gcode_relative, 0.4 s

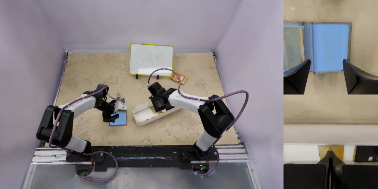R 258 -94 37, 33 14 -93, 39 -92 0, 0. L 217 166 33, -3 -56 -83, -100 -4 6, 63. Camera -159 13 957, 49 -1 -87, -1 -100 1

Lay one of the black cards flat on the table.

T1 G91 G1 X6.2 Y-15.1 Z-2.3 A-0.1 B0.1 C0.0 S0.0
T2 G91 G1 X0.0 Y0.0 Z0.0 A0.0 B0.0 C0.0 S63.8
